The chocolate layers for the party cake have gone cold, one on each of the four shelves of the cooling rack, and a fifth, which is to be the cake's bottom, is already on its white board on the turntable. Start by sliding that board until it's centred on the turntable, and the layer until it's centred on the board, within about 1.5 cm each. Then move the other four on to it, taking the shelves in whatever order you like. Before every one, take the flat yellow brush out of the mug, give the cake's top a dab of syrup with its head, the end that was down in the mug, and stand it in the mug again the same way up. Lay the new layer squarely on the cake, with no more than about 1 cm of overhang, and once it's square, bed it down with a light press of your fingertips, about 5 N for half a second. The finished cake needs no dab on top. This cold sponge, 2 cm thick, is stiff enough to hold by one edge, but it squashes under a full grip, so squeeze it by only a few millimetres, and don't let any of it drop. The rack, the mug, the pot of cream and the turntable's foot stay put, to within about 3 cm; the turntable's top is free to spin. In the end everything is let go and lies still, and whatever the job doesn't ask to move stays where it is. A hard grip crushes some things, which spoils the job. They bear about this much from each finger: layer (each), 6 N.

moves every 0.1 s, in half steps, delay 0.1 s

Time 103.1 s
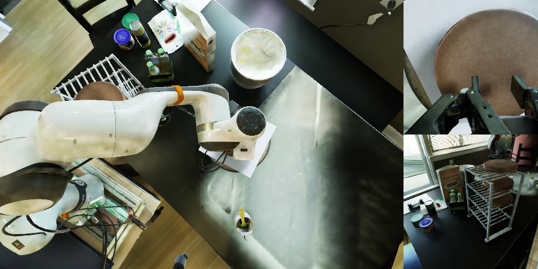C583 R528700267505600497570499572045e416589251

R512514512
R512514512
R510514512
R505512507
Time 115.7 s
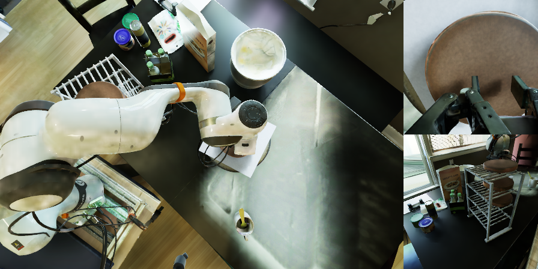C583 R530701271505600495571500571045e418591252

R496502498
R496502498
R496502498
hold
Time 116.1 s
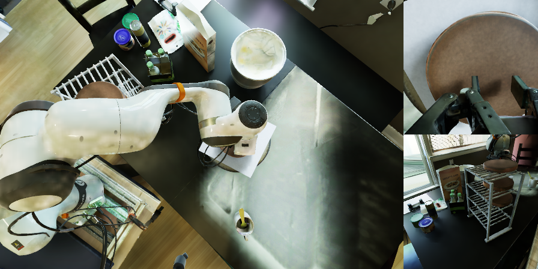C583 R530702270505600495571500570045e418591252

hold
hold
hold
hold
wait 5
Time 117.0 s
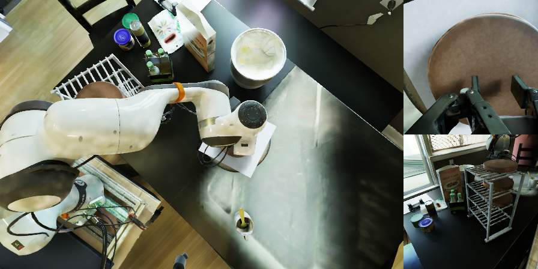C583 R529702270504600495571500570045e417591252

R503506499
R503512499
R503518499
R504522500
R504518500
R507514499
R510512498
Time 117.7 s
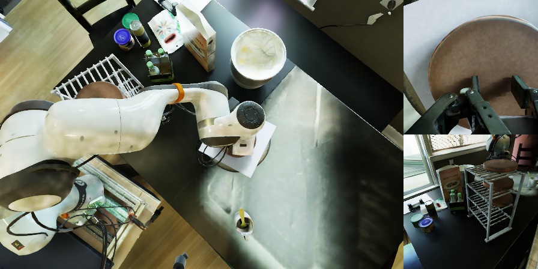C583 R528703270504600495571500571045e417591252

R512510499
R512510499
R509510500
R509510500
R509508500
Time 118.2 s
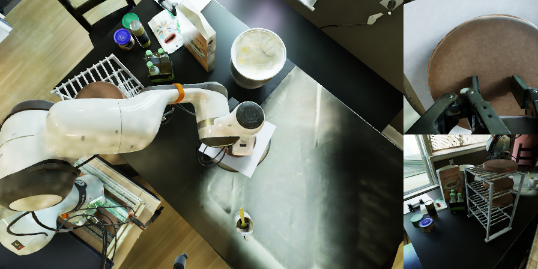C583 R529704270505600495571500571045e417591252

R508504502
R508502502
R506502501
R504502500
